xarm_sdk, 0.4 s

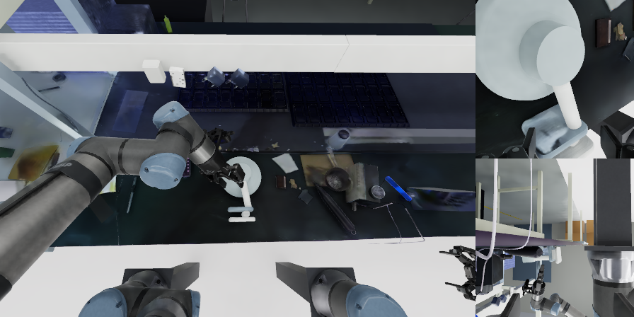R 84 -660 48, 22 96 -19, -97 23 -1, 88. L 334 23 137, -28 -46 -84, -15 -85 51, 65. Camera 149 13 746, 42 -1 -91, 0 -100 1
right.set_servo_cartesian([84.4, -659.8, 48.3, -177.8, 79.1, -100.9])
right.set_gripper_position(850)
left.set_servo_cartesian([334.4, 22.8, 137.2, 148.7, 9.5, -15.8])
left.set_gripper_position(635)

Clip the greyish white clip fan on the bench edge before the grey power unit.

right.set_servo_cartesian([84.4, -659.7, 48.3, -177.4, 79.1, -100.5])
left.set_servo_cartesian([325.0, 18.7, 123.8, 144.7, 11.0, -18.5])
left.set_gripper_position(633)
